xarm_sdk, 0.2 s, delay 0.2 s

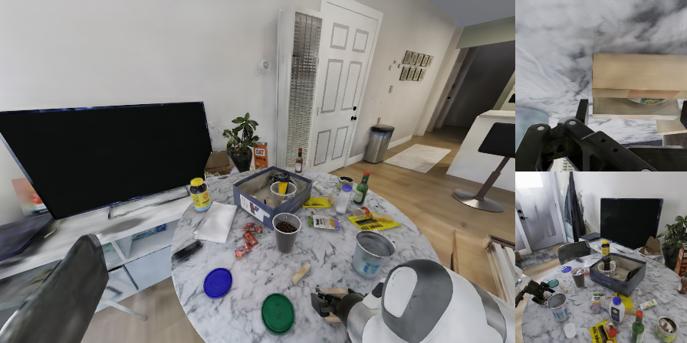R 375 215 19, 49 -50 -71, 71 70 0, 86. Camera 330 533 530, 65 -61 -44, -69 -72 -3
arm.set_servo_cartesian([375.1, 215.0, 18.9, -179.9, 44.5, 134.7])
arm.set_gripper_position(830)

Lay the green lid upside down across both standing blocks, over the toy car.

arm.set_servo_cartesian([372.0, 222.3, 32.5, -179.9, 44.6, 134.8])
arm.set_gripper_position(821)
